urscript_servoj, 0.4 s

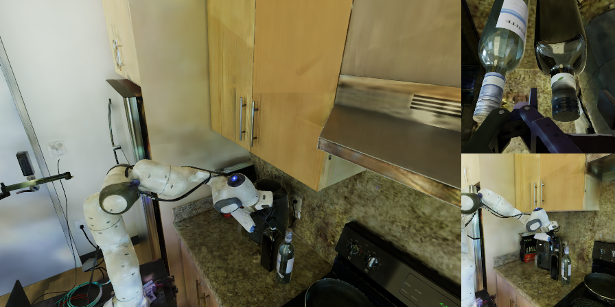R joints 6 -5 -18 -125 15 152 -28, 634 -114 302, 53 4 -85, -7 100 0, 65. Camera 78 -812 1056, 41 81 -42, 89 -46 0
servoj([0.1050, -0.0837, -0.3068, -2.1806, 0.2659, 2.6466, -0.4934])
rq_move(65)

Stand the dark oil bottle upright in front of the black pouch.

servoj([0.1198, 0.0091, -0.3034, -2.1468, 0.3540, 2.7204, -0.5413])
rq_move(64)
